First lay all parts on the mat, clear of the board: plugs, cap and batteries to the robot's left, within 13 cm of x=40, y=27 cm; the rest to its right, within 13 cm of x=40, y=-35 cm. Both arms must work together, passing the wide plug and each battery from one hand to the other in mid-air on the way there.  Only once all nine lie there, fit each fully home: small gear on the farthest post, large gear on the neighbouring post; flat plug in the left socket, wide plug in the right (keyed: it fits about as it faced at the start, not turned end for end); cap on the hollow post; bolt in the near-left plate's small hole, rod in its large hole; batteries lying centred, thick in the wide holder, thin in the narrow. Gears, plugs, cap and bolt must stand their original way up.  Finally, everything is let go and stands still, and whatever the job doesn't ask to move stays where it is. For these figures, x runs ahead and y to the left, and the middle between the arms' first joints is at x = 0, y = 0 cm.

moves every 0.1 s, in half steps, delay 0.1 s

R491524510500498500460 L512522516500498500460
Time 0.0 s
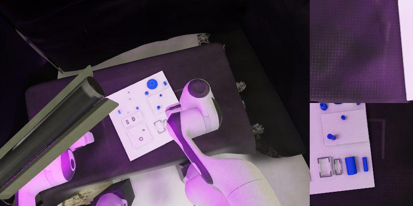C577 R537744300501600495594501535078e573653196 L418742258501600497593500536078e455653153

R482548520502498501460 L526544532500498500460
R481548522502498501467 L527546530500498500463
R475566524500496500488 L537562539498496499484
R469576529500494500506 L541572547499494498506
R464584532 L546580552499492498500
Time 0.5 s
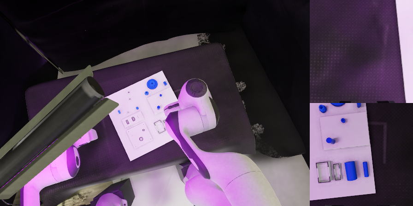C577 R535750303501600497593500536027e571651202 L421748263500600499593501536024e454651158

R462592533500494500500 L549586555499492498500
R461596535 L550590558499492498500
R461598537499494502500 L550590558497492497500
R467576530 L540572544497492497500
R466576532 L538570548497492497500
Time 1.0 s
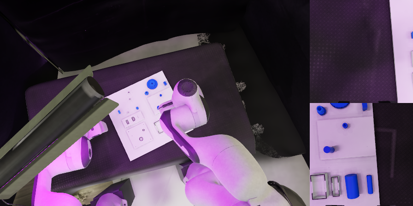C577 R529765308501600498592500539027e565647218 L429761272499600499592501539024e450648173

R463576535499496502500 L539570554499492496500
R460584541 L545576560499492496500
R466570532 L540566551499492496500
R463576535499496502500 L542570551497492497500
R460578539 L543574556499492498500
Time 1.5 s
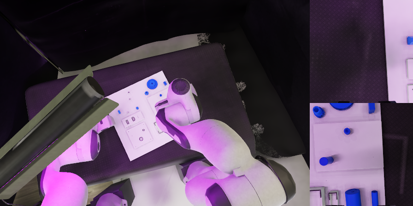C577 R525776313501600499591500541027e559648233 L435771279500600500591500541024e447647188

R457586542501494502500 L545580560499492498500
R464572533 L538568550498494499500
R463568535 L538574550
R460562541 L539576554498494499500
R455562548502496501500 L543584560498494499500
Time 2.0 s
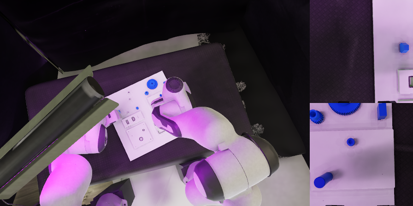C577 R520786319500600499590500543027e552651247 L441781287500600500590500544024e444650203

R462552539 L536570550
R463548537 L539566553
R466544534 L539558554500494500500
R468538533502498501500 L539552554
R471536529 L536546550
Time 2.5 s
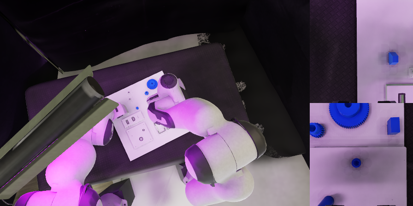C577 R514792325500600500589501545027e548655256 L448790295501600500589500546024e442654216

R478530521 L525538536
R484524514 L518532532
R489518509 L515526529
R492514506 L513522527500496500500
R493512502 L514522525
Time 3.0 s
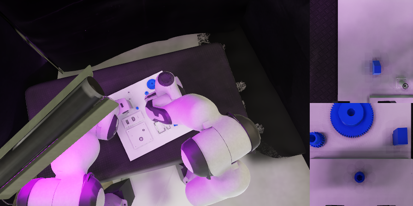C577 R512795327499600500589501546027e546657260 L452794300501600500589499546024e442658223

R496508501 L512522522
R498504499 L512522522
L512520522499496502500
L511520520
L508518515
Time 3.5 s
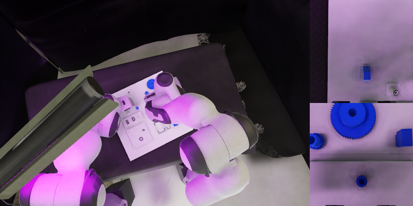C577 R511796327500600500589500545027e545658261 L454794303501600501588498547024e442659225

L504518509
L500516506
L499516504
L501514504
L501514504
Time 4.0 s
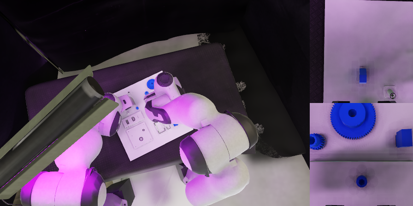C577 R511796327500600500589500545027e545658261 L455795304501600501588499547024e443660226

L501512504
L501510504
L501506502
hold
hold
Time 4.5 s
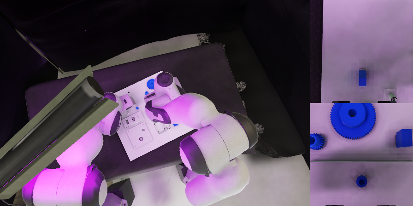C577 R511796327500600500589500545027e545658261 L455797304501600500588500548024e443661228

hold
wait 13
R497516512 L493512509
R495530519 L489526516
R494532521 L489528518
R492544523 L493540517498502499500
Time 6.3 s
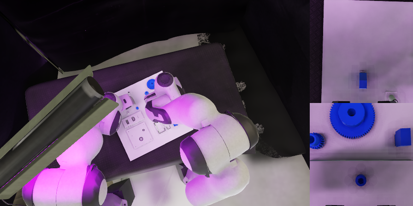C577 R512797327500600500589500545027e545658262 L454797305500600501588500548024e443661229

R492548523 L497546518
R490550522 L500548516
R490548520 L501548517
R490542520 L502540515
R493538519 L502536515
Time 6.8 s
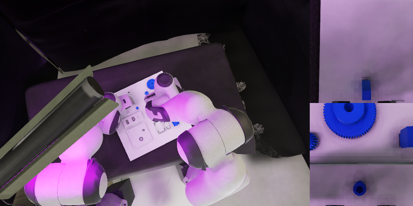C577 R511802328500600500589500545027e543661265 L453802306500600500588500547024e442664232

R493536519 L503534513
R493536517 L501534513
R491536516 L501536513
R491530516 L501530511
R491526516 L501526511
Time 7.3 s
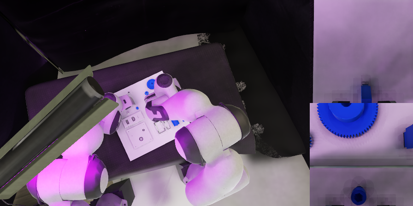C577 R511805328500600500589500545027e542662268 L453806306500600500588500547024e442666234

R491520516 L503520511
R492518514 L503518511
R494516515 L501516511
R494516515 L501516511
R494516513 L502516509
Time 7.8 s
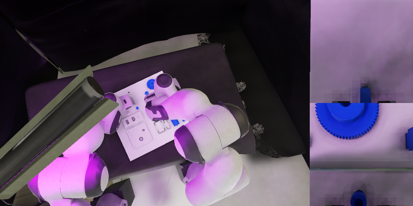C577 R511806329500600500589500545027e542663269 L453807307500600500588500547024e442667236

R495514509 L500512506
R497508503 L501508504
hold
hold
R499494498 L500494500
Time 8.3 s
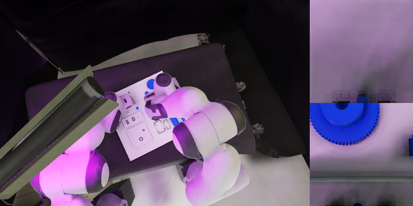C577 R511808331499600500589500545027e541665271 L453809308501600499588500547024e442668238

R499494498 L501494498
R499496498 L499496498
R501496498 L499496496
R501496498 L499496496
R501496498 L499496496
R501496498 L499496496
R501496498 L499496496
R501496498 L499496496
R501496498 L499496496
R501496496 L499496496
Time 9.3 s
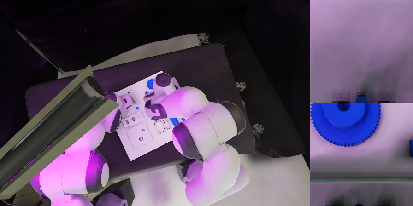C577 R510808331499600501589500545027e541665271 L453809308501600500588500547024e442668237

R501498496 L499496496
R503500497 L499496496
R503500497
R503500497
hold
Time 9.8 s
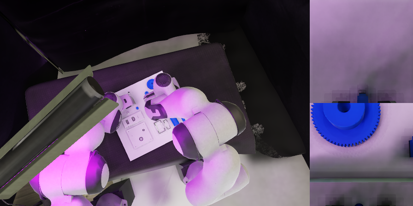C577 R510808331500600501589500545027e541665271 L453808307500600500588500547024e442668237

hold
hold
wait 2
R500500500500500500484 L499502502500500500476
R500500500500500500484 L499502502500500500476
L499502502500500500492
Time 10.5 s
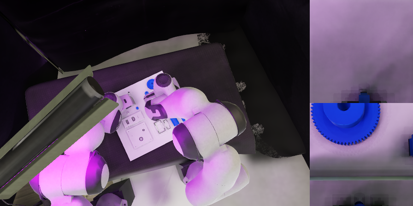C577 R510808330500600501589500545012e541665271 L453808307500600500588500547009e442668237

L501502502500502500492
L501502502500502500492
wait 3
R500500500500500500488
R500500500500500500488
R500500500500500500488
hold
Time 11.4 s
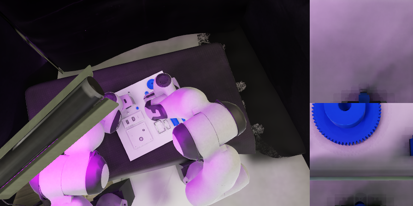C577 R510808330500600501589500545012e541665271 L453808307500600500588500547009e442667236

hold
L499484502
L499466502
R500496500 L493440496
R500492500 L485420487
R500486500 L462422464
R500482500 L441434444
R500482500 L436452432
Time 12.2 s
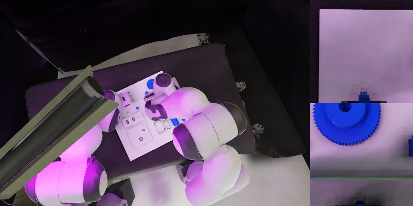C577 R510807330499600501589500545012e541664270 L450799308499600501589500546009e441663231

R500478500 L430470424
R500476500 L430480422
R500476500 L434484425
R500466500 L431490427
R500458500 L431494427
